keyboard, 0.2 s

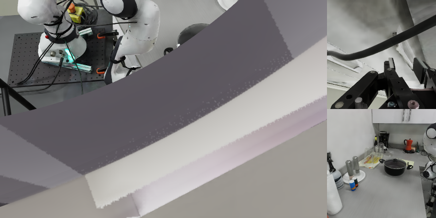R -204 1162 333, -25 36 -90, -35 -90 -26, 34. Camera 1100, 0 92 38, 100 0 0

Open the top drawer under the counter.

> r1
